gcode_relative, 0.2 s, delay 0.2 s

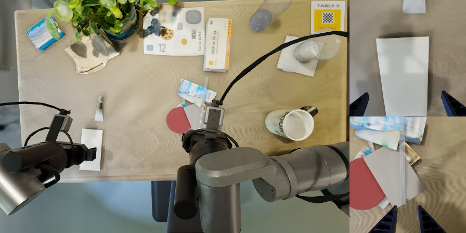R 260 -49 124, 29 -5 -96, -18 -98 0, 25. L 213 345 78, 3 -1 -100, -14 -99 1, 83. Camera 333 25 699, -5 2 -100, -3 -100 -2

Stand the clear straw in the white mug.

T1 G91 G1 X-3.3 Y3.1 Z-2.3 A0.0 B0.4 C-0.4 S25.6
T2 G91 G1 X0.0 Y0.0 Z0.0 A0.0 B0.0 C0.0 S83.8
